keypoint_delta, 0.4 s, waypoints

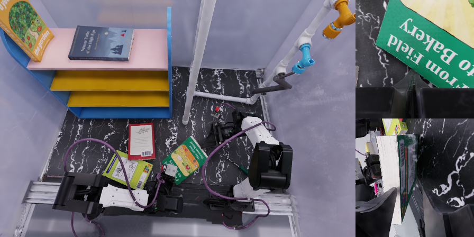R 139 787 248, -90 44 -4, 41 87 28, 37. L -27 884 138, 25 50 83, 95 6 -32, 0. Camera 903, 2 90 44, 100 -2 0

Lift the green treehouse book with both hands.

R462474472496477488492491480 L518493502508498498508502498
